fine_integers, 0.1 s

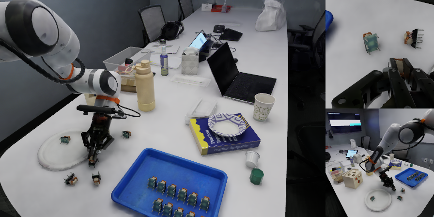R 435 96 46, -80 -15 -58, -18 98 0, 15. Camera 20 -385 641, 76 34 -56, 38 -92 -4
43499,9596,4579,1967,-21819,1013,1527

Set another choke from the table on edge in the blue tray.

42785,9003,9166,2102,-21602,1209,15
